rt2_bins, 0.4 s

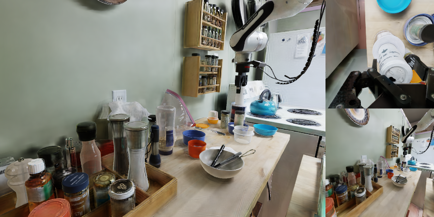R 484 -330 219, 0 0 -100, -1 100 0, 66. Camera 123 733 334, 67 -72 -21, -73 -68 1

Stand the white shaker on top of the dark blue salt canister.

0 128 127 150 128 126 128 1
